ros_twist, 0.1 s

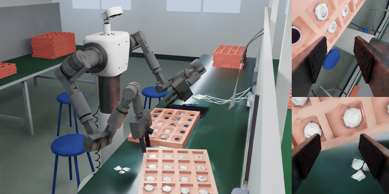R 391 -396 121, 19 1 -98, -2 -100 -1, 51. L 342 171 149, -60 -54 -60, -30 -54 79, 35. Camera 851 -1681 888, -32 88 -34, 94 34 0

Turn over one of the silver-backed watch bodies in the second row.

right_twist: {linear: {x: 0.000, y: 0.000, z: 0.000}, angular: {x: 0.00, y: 0.00, z: 0.00}}
right_gripper: {position: 0.051}
left_twist: {linear: {x: -0.002, y: -0.005, z: 0.009}, angular: {x: 0.00, y: 0.00, z: 0.00}}
left_gripper: {position: 0.034}
